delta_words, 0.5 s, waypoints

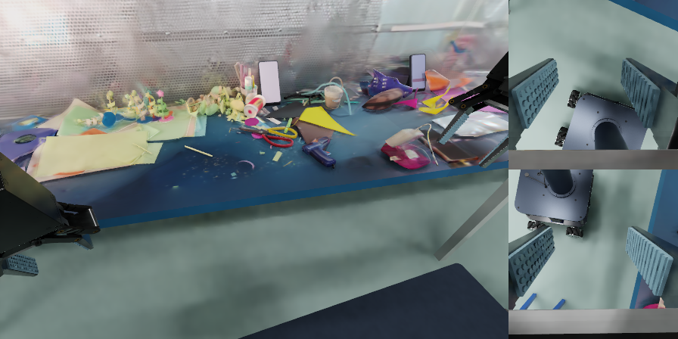R 368 260 339, -42 88 -20, -43 0 90, 65. L -266 305 169, -21 93 31, 82 -1 57, 57. Base. Head -16 42. Camera 466, 0 67 74, 100 0 0

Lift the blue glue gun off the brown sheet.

R right 0 tipaway 0 open 1 L right 0 open 2 B524506503 E500500
